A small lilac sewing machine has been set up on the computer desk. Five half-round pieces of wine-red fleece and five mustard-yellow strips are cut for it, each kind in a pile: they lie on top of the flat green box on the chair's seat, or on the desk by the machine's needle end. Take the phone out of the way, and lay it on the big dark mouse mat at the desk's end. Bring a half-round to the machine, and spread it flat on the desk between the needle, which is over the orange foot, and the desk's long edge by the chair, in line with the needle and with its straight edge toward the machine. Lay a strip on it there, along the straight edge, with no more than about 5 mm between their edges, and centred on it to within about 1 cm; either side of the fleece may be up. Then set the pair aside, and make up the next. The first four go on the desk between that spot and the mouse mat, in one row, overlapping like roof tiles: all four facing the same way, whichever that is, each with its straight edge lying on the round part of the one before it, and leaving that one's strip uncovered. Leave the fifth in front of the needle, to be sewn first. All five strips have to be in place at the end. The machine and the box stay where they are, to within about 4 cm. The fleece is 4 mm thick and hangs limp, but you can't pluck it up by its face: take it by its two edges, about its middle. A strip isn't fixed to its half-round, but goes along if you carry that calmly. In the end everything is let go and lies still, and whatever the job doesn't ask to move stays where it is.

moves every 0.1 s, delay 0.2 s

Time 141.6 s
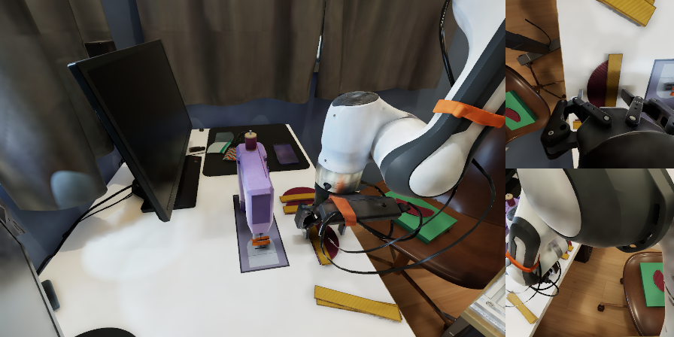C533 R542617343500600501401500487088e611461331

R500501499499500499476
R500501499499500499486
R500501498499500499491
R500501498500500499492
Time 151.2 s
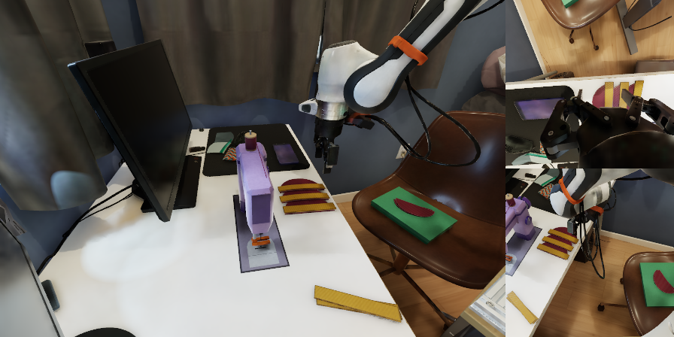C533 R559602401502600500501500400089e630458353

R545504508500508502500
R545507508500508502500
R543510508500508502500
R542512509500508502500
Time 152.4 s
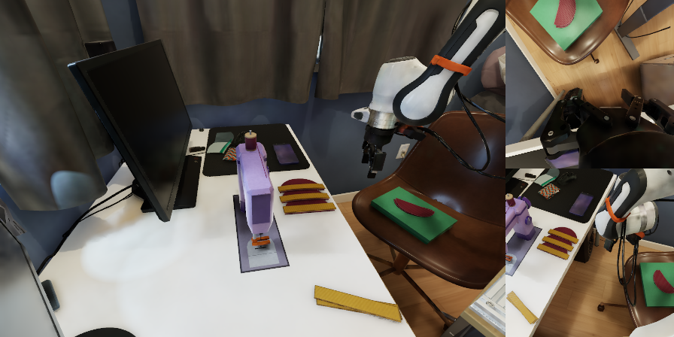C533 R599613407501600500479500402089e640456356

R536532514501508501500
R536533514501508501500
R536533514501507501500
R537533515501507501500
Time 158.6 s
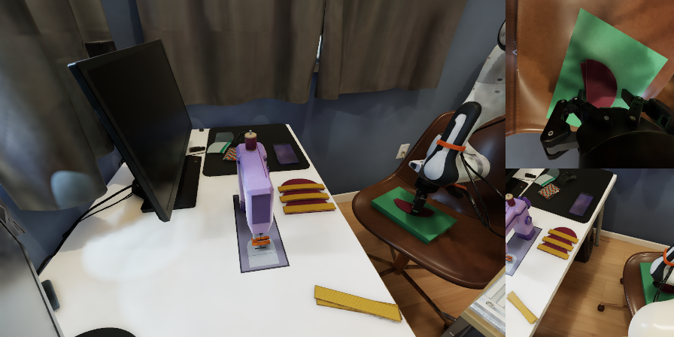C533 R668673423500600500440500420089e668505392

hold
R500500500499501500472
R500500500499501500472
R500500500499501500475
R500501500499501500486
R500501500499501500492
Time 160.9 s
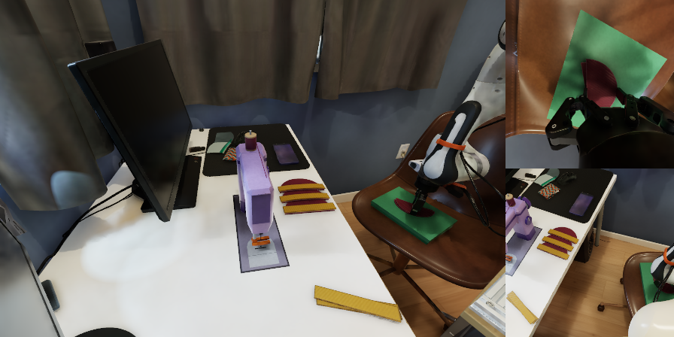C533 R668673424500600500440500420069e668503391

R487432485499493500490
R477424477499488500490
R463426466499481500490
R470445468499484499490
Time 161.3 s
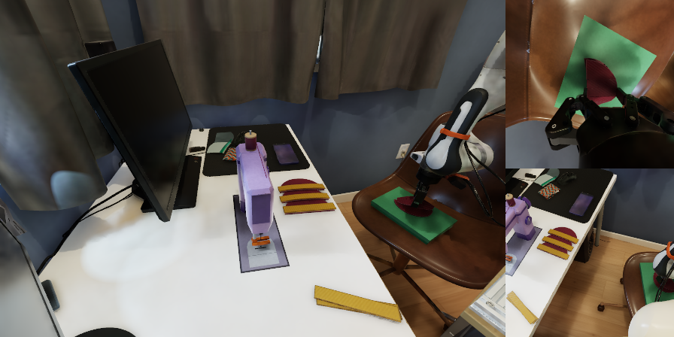C533 R666660425499600501442500419069e667493388

R465451463499481499490
R461454461499478499490
R456451458499475499490
R453447456500473499490
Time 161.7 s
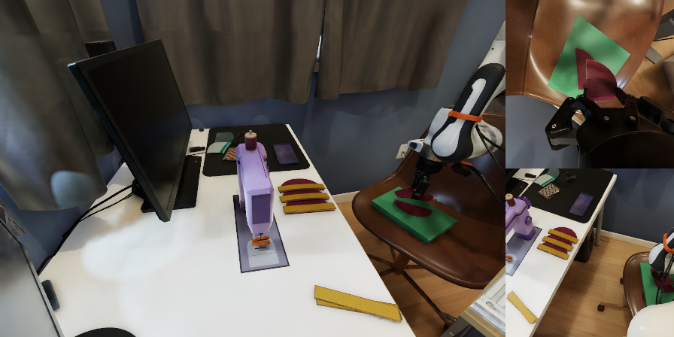C533 R652644416499600500458500409069e659476380

R452444456500472499490
R452443456500472499490
R452442457501472499490
R452443458501472499490
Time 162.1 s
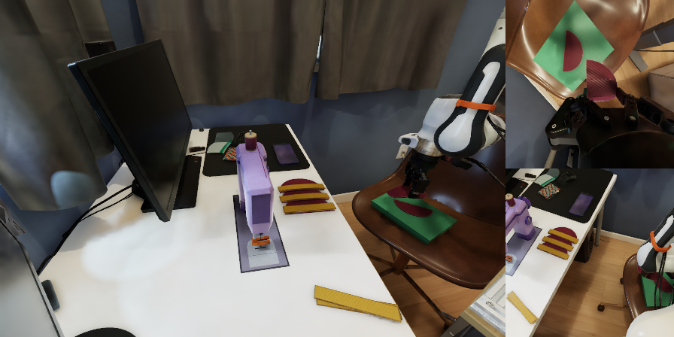C533 R637633407499600499478499402069e652466371

R452443458501473499490
R455446459501473499490
R458448462501472499490
R464453466502472499490
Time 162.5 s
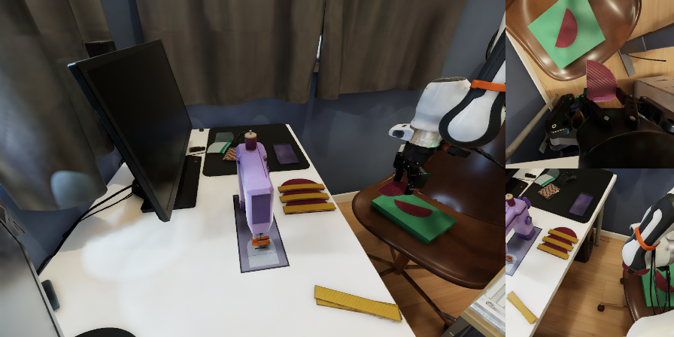C533 R618618394499600498506499400069e648454355

R470458470502473500490
R474465473502473500490
R476469475501474500490
R475473476501474500490
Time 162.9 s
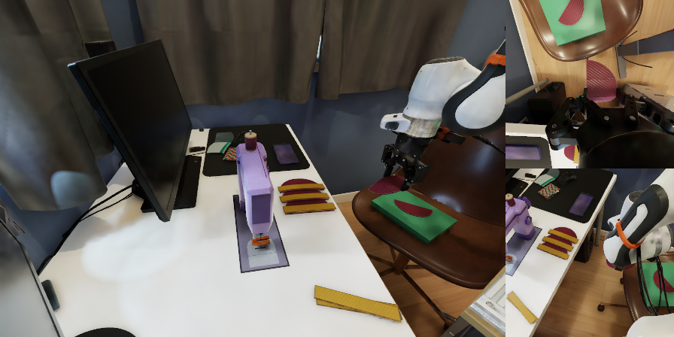C533 R606607386499600499528499404069e648447344

R474476477502473500490
R472478477502473500490
R471481476502473500490
R468483475501473500490
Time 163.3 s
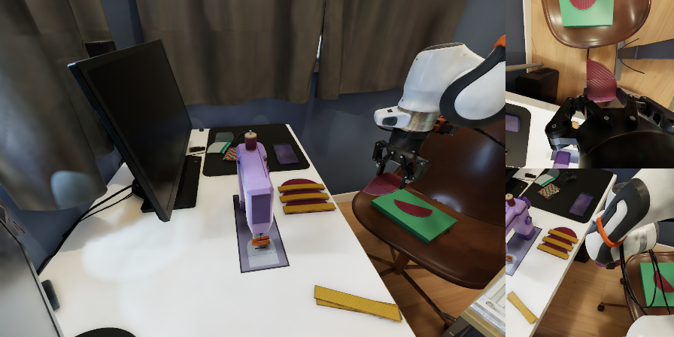C533 R595600377500600499554499416069e647444333

R465484476501473500490
R462486477501474500490
R460489478501474500490
R459492478501474501490
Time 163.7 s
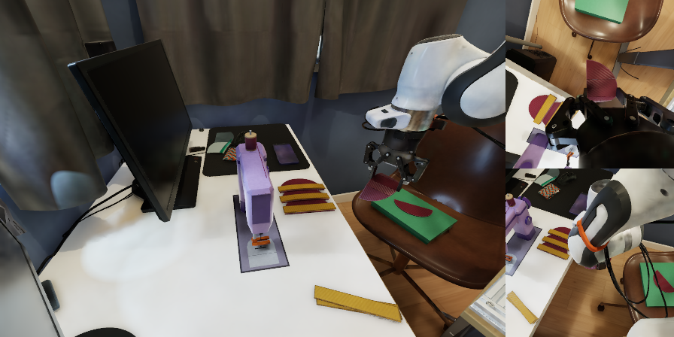C533 R587597370500600499571499429069e645443329

R458495479501473501490
R458498479500472500490
R457501478500472500490
R455503478499472500490
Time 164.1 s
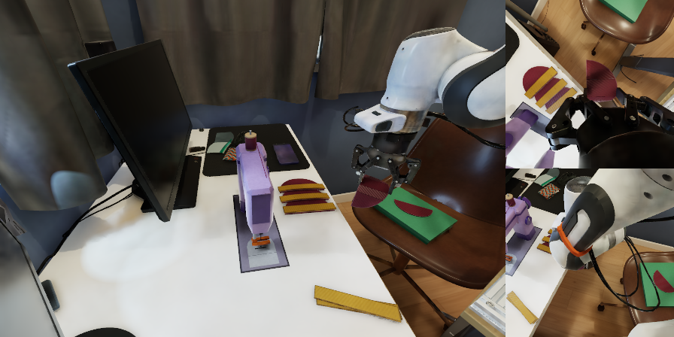C533 R575594363500600501585500448069e643443328

R454505477499473500490
R454505477498473500490
R453505476498473501490
R453505476498472501490
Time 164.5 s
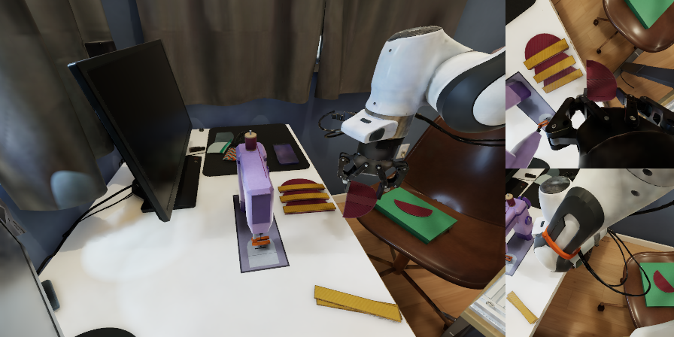C533 R564594355501600501596500471069e639445331

R453506476499472501490
R455511477499475500490
R456517477499477500490
R464530482498481500490
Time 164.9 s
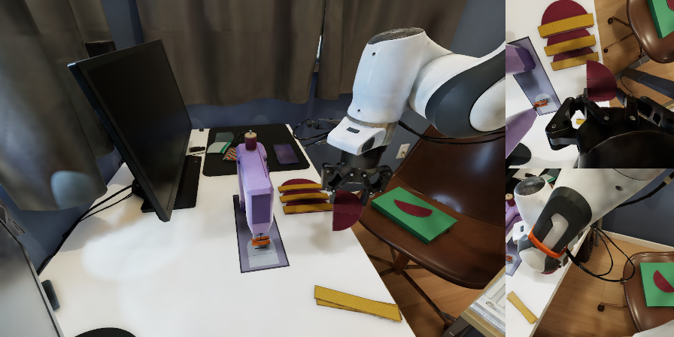C533 R552595348500600501600500495069e634448335

R473538489498485500490
R482537495498490500490
R487536499499494500490
R488531500499496502490
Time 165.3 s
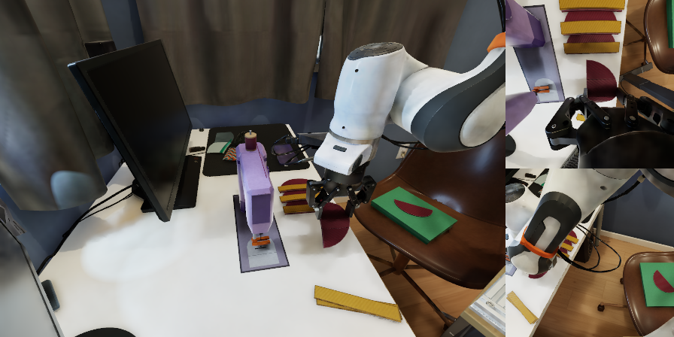C533 R545601343501600500599499510069e627453341

R489527499500498502490
R489524498500498503490
R489519497500499503490
R490516497500499504490
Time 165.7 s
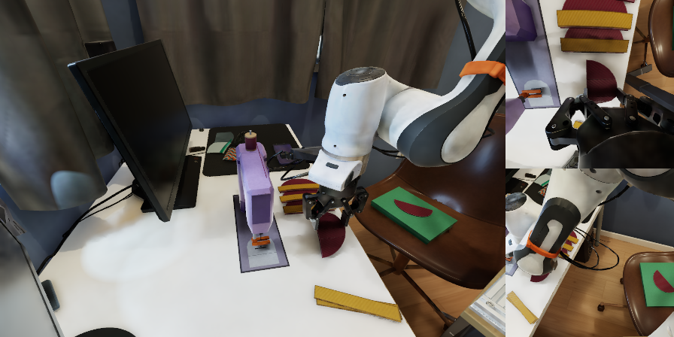C533 R545609343503600500599497512069e622458345

R490514498500499504490
R491514498500499504490
R491515498500498503490
R491515498500498503490
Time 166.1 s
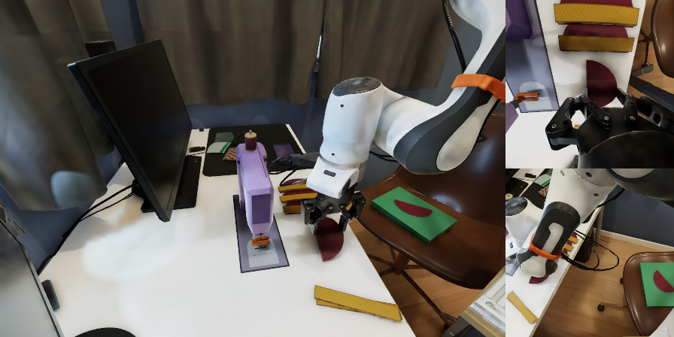C533 R544612343503600500599497512069e620461346

R491513497500499503490
R491510497500499504490
R491508497500499504490
R492506498500499504490
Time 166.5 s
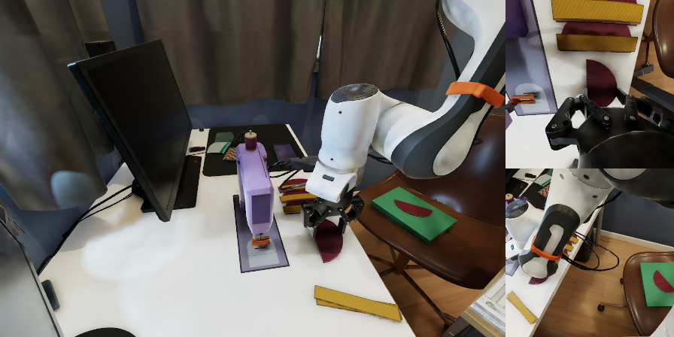C533 R544614343503600500599497512069e618462347

R492505498500499503490
R492505498500499503490
R494505498
R496504498
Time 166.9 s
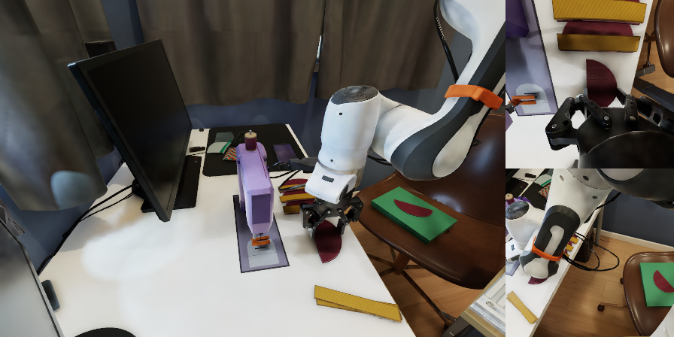C533 R543615343502600500599498512069e618463347

R498502499
hold
hold
hold
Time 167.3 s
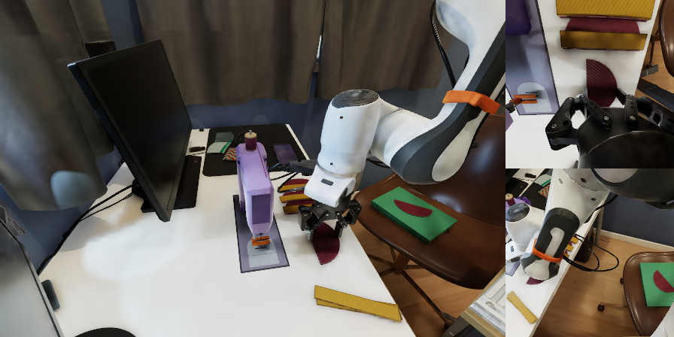C533 R542616342500600499599500513069e617464347

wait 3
R501498500500500500520
R501498500500500500520
R501487500500500500519
R501476500500500500509
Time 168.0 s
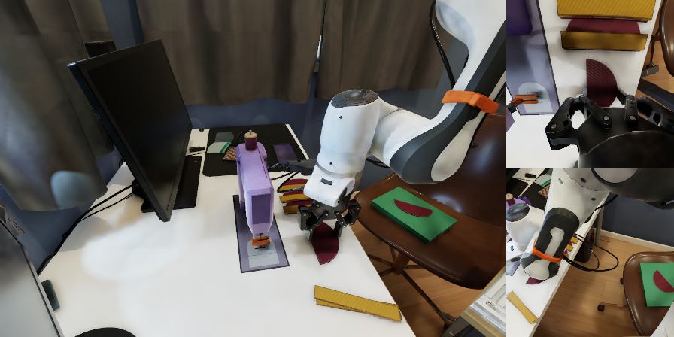C533 R542616342500600499599500513079e617463347

R502468495500502500500
R505462490500505499500
R512467485500512498500
R516474482500519497500
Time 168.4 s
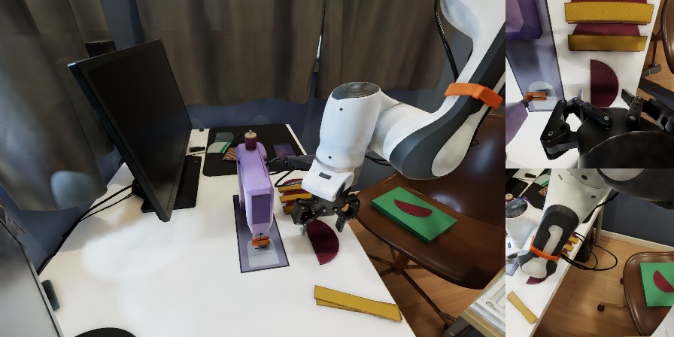C533 R539611342497600499599503510089e619461346

R518481481500524496500
R518486480500526496500
R516490479500527496500
R515491478500528497500
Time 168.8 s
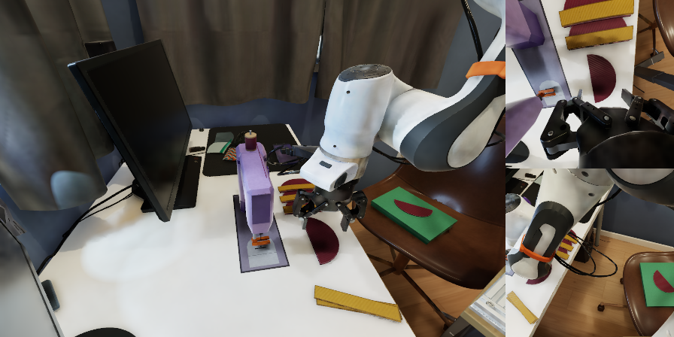C533 R539605336497600499599503486089e621456341

R515493480500528497500
R515494481501528497500
R514494482501528497500
R513495482501528497500
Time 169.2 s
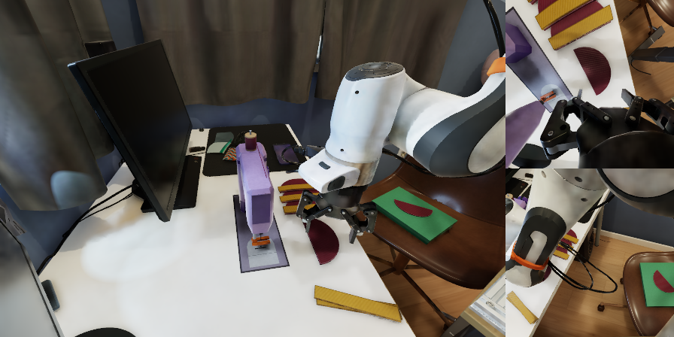C533 R540604331498600499593502463089e621455337

R513495482500529498500
R513495482500529498500
R513495482500529498500
R512495482500528499500
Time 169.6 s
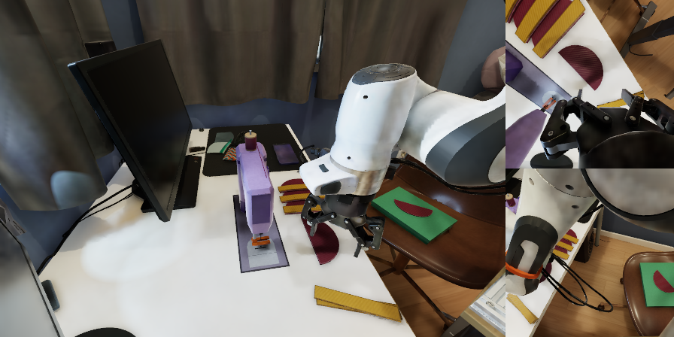C533 R542604324499600500576500436089e621454333

R512495481500528499500
R511495481500528499500
R511495481500529499500
R511495481500529499500
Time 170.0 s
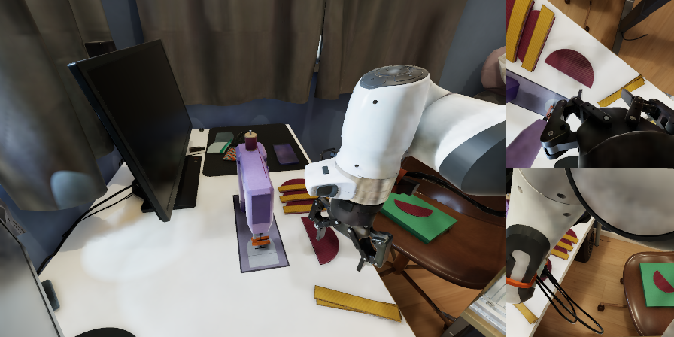C533 R542603319500600500559500419089e620453329

R511496482500529500500
R511496482500528500500
R511497482500528500500
R511498482500529499500
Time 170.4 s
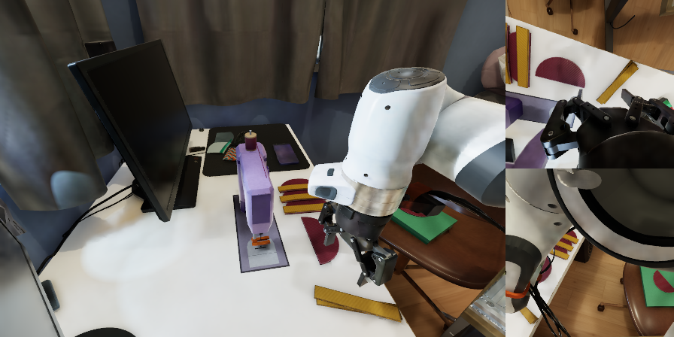C533 R543603313499600500533500406089e620453326

R511500482500529499500
R511502482500529499500
R511505483500528500500
R510508484499528500500
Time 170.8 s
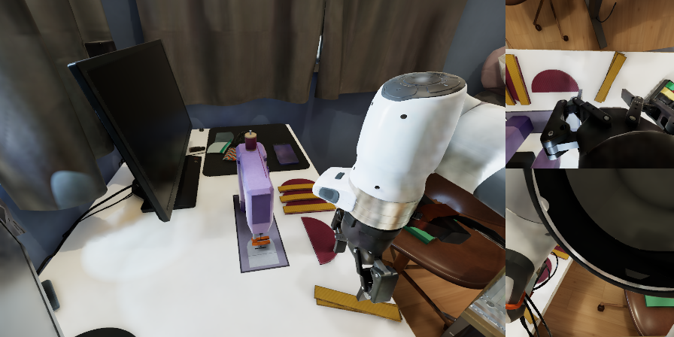C533 R544604308500600501505501400089e619452323

R510514488499524499500
R509518491499519499500
R508520493499514499500
R508519495499510499500
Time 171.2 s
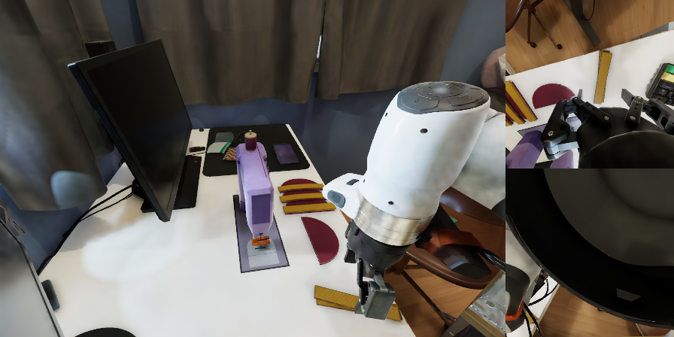C533 R545606304499600501481501402089e618453320

R507517497499506498500
R506515498499503498500
R504513499
R503513500
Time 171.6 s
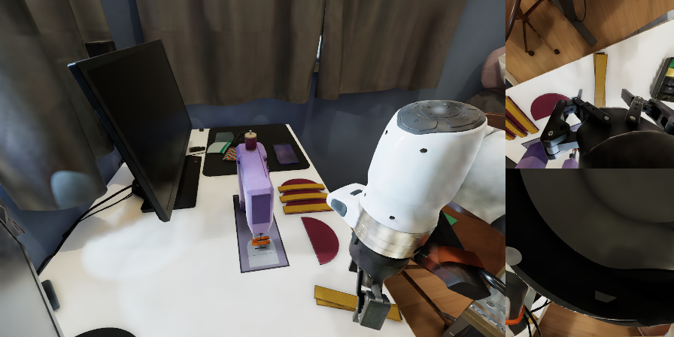C533 R546610303499600500473500404089e615455319

R502514500
R501511500
R501509499
R500506499
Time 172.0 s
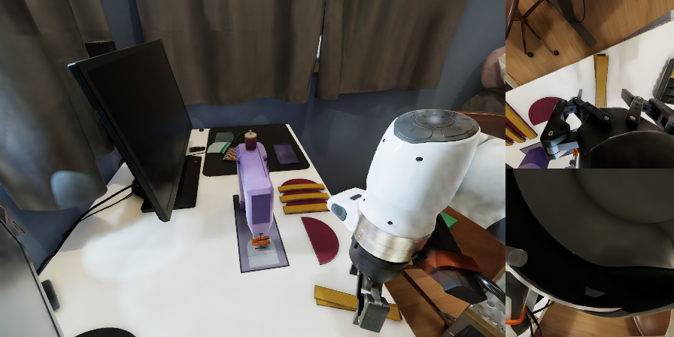C533 R546613303500600500473500404089e613456319

R500505500
R500504500
R501504500
R501504500
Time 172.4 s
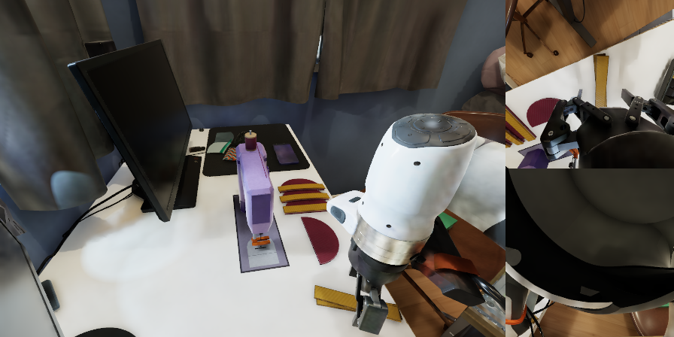C533 R546613303500600500473500404089e613457319

R501503500
hold
hold
hold
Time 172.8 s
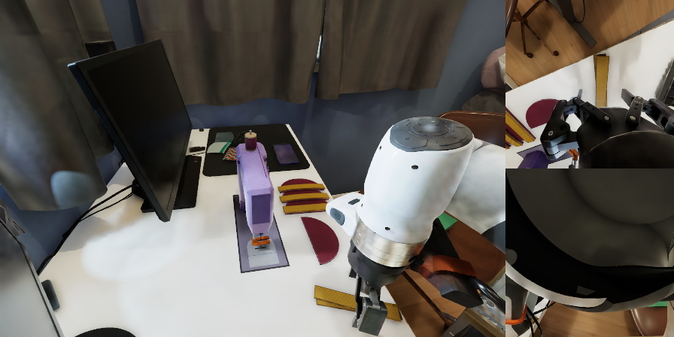C533 R546615302500600500473500404089e612457319

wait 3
R501498501
R501498501
R501498501
R501498501
R501498501
R501498501
R501498501
R501498501
R501498501
R501498501
R501498501
R502499501
R502499500
R502500500
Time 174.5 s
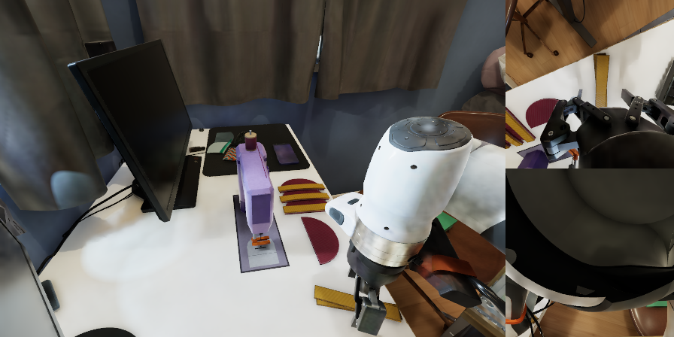C533 R546614303500600500473500404089e612457319

hold
hold
hold
R501500500500500500460
R501500500500500500460
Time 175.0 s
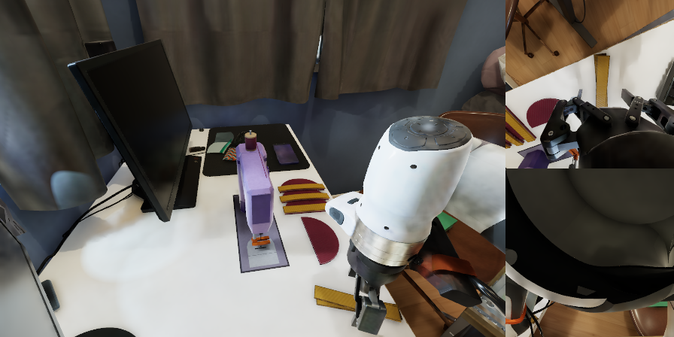C533 R546614303500600500473500404089e612457319

R501500500500500500460
R501500500500500500460
R501500500500500500460
R501500500500500500462
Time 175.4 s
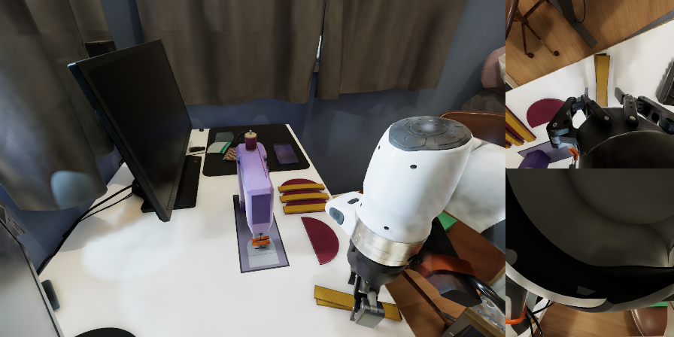C533 R546614303501600500473500404049e612457319

R501500500500500500473
R500500500500500501483
R500500500500500501491
R500500500500500501491
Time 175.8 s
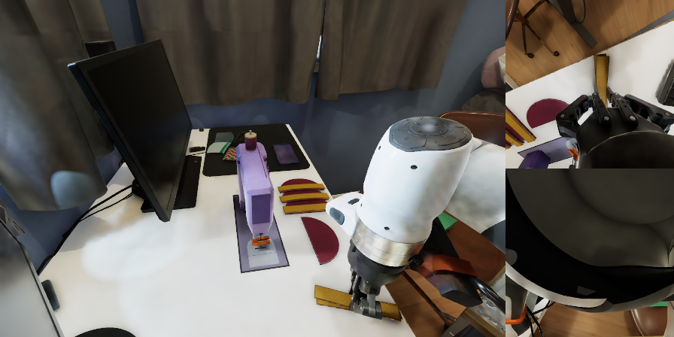C533 R547614303501600500473500404025e612457319

R499500500500500501491
hold
hold
hold
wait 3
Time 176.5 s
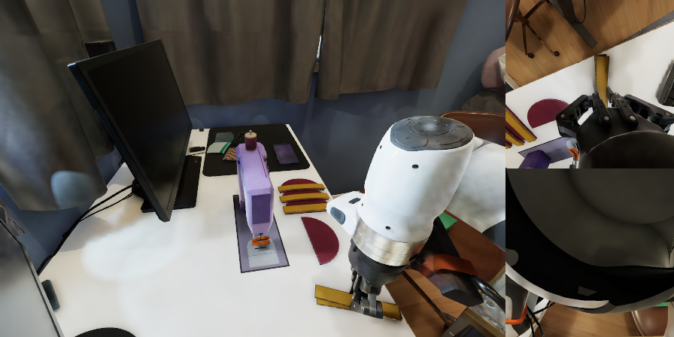C533 R547614303500600500473500404025e612457319

hold
hold
hold
R500490499
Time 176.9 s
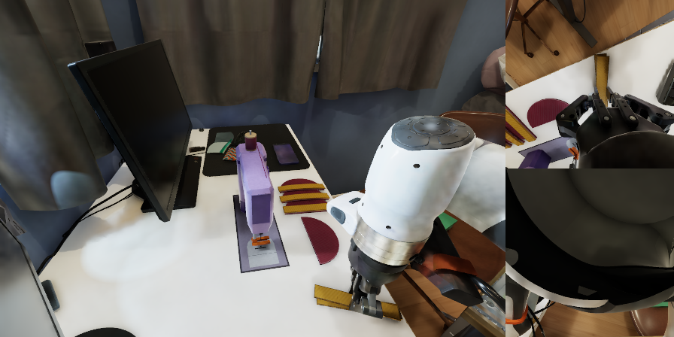C533 R547614303500600500473500404025e613457319

R500479499
R500464501500504499490
R502451502500507499490
R503449511500514498490
R504451519499519498490
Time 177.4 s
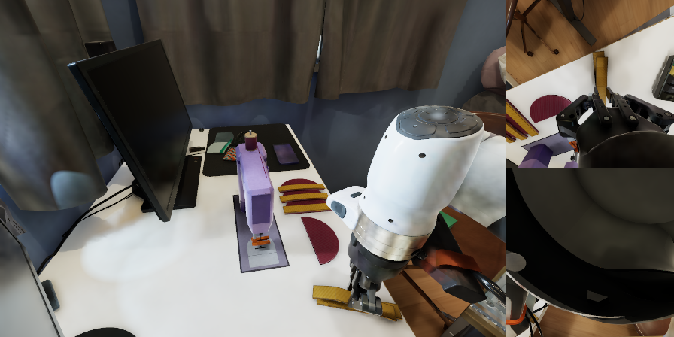C533 R544606303498600500468500405025e618453318

R504463527499524497490
R503474531499526497490
R501486533498527497490
R499494534498527497490
